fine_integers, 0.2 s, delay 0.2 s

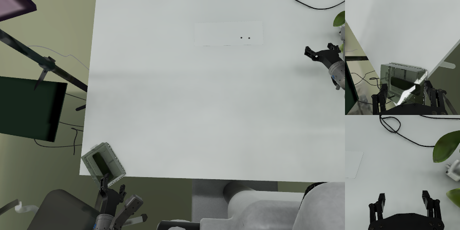R 576 -242 109, 80 10 -59, 13 -99 1, 72. L 74 496 116, 75 9 -66, -52 -54 -67, 72. Camera 143 191 991, 20 11 -97, 2 -99 -11
57575,-24178,10938,-27511,-1798,-14017,7240,7394,49647,11604,-22153,11532,-9366,7240

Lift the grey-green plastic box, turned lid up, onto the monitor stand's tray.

57575,-24178,10939,-27511,-1799,-14017,7240,3189,51157,8412,-19618,9813,-8806,7240
